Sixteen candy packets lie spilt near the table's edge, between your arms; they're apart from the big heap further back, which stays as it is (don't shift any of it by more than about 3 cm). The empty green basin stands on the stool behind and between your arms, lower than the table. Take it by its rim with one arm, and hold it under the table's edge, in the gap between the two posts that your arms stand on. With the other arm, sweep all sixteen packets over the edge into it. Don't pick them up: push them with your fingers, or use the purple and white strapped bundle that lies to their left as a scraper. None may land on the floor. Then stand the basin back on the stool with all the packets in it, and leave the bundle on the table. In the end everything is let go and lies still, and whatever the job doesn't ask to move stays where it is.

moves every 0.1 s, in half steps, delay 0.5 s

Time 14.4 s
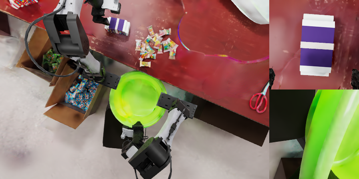C588 R499749202506588548496452588014 L463686344534594492483497402093

R486484548507502510490
R485486540507500510490
R484486536507500510490
R487486540507502508490
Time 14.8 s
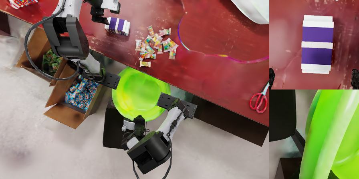C588 R501748212508588547501453588014 L463683343534594494481501402093

R488484541507502508490
R488486537509500508490
R487486533509500508490
R486486529509500510490
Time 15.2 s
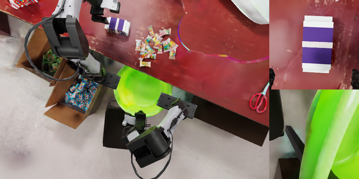C588 R503748219508588546504453588014 L463683343534594494480501402093

R487486531509500510490
R487486531509500508490
R485486526509500508490
R483486520509500508490
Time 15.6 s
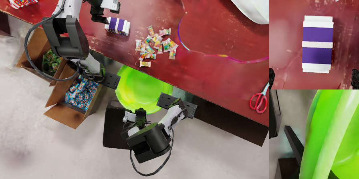C588 R503748223510589546506454589014 L463683343534594494480501402093

R484486515509498510490
R486486515509498510490
R486486517509500510490
R486486517509500508490
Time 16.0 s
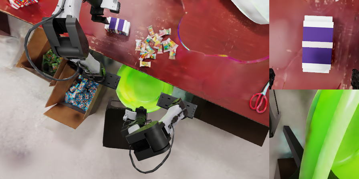C588 R504748225510589545507454589014 L463683343534594494481501402093

R488488514509500508490
R491492511507500504490
R498496507
hold
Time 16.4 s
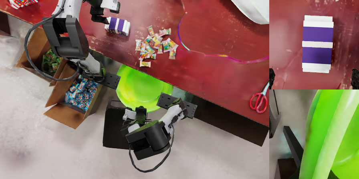C588 R503747226509589545507454589014 L463683343534594494481501402093

hold
hold
hold
R498498492494502500490 L505526496500502500500
